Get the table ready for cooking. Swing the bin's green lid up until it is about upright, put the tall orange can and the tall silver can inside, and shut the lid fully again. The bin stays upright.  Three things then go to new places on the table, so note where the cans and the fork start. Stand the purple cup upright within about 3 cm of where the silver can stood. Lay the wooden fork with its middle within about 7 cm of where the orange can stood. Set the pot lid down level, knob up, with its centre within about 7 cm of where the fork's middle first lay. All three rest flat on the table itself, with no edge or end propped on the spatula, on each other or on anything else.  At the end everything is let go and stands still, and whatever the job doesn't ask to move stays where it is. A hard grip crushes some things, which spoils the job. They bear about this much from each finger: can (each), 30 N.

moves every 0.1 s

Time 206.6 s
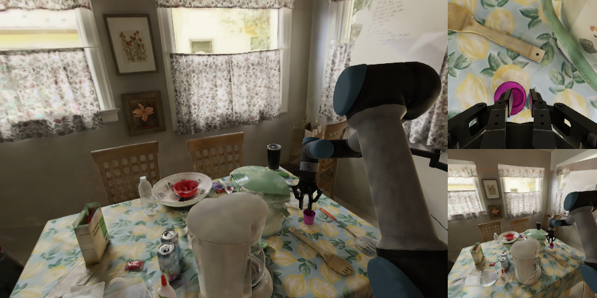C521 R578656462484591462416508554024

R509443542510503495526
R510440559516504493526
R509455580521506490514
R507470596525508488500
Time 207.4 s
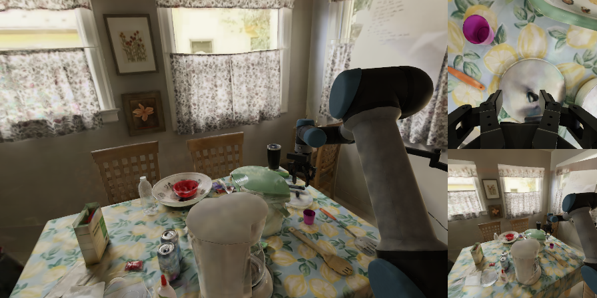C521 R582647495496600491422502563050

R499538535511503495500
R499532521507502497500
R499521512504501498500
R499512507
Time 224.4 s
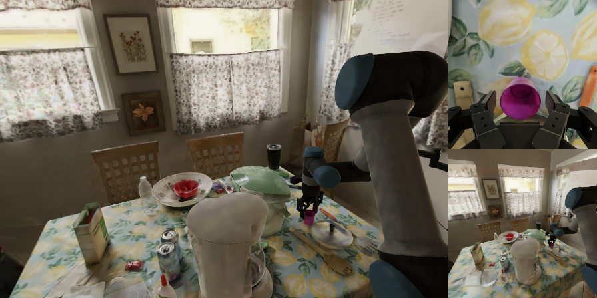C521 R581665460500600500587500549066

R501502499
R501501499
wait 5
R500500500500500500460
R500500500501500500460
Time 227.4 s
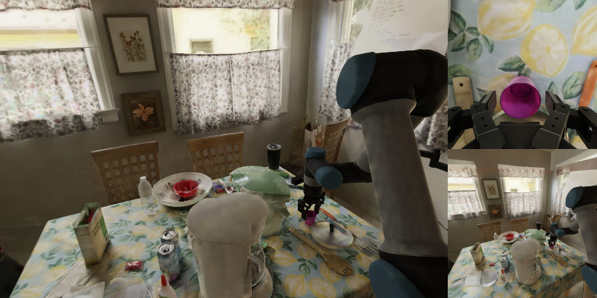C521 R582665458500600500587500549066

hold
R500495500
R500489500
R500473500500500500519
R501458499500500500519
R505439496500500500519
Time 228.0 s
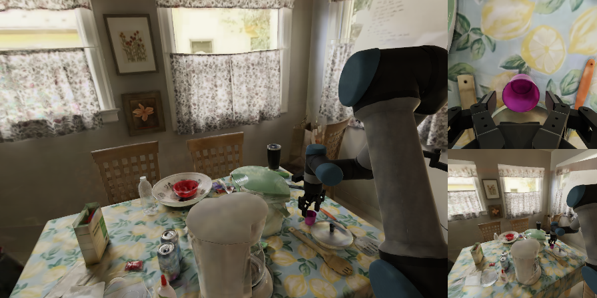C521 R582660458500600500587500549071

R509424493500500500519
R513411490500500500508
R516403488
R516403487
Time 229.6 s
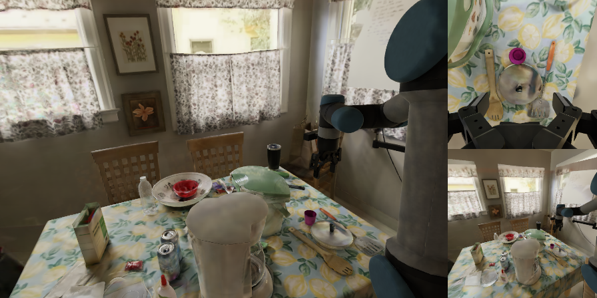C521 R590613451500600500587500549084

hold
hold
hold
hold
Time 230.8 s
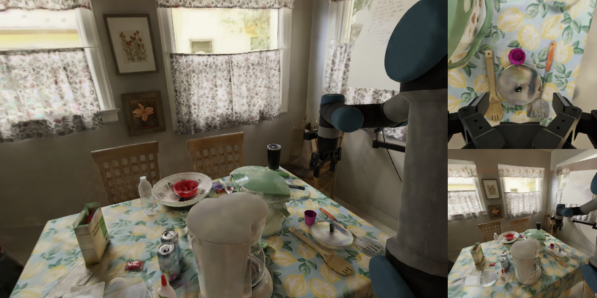C521 R590612452500600500587500549084

done
